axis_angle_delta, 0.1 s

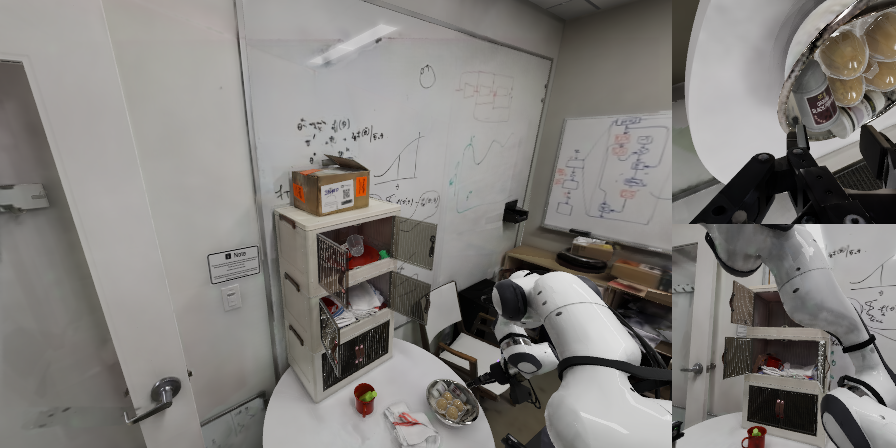R 465 -366 134, 55 36 -76, -5 92 39, 42. Camera -21 505 1105, 84 -44 -31, -47 -88 -2

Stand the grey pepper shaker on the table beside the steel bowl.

position: 0.0 1.3 0.9; rotation: -0.80 -0.40 0.44 13.2; gripper: 4.2
